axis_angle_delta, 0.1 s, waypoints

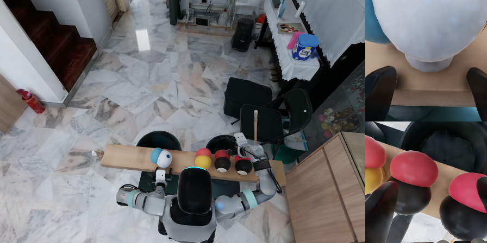R 315 -226 958, 41 19 -89, 36 -93 -4, 75. L 242 151 806, 95 0 -31, 0 -100 -1, 68. Camera -145 27 1869, 57 3 -82, 7 -100 1

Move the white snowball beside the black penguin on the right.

right position: 0.3 2.5 0.5; rotation: 0.18 -0.60 0.78 7.6; gripper: 7.5
left position: -1.2 -0.1 0.2; rotation: 0.43 -0.06 -0.90 0.4; gripper: 6.8
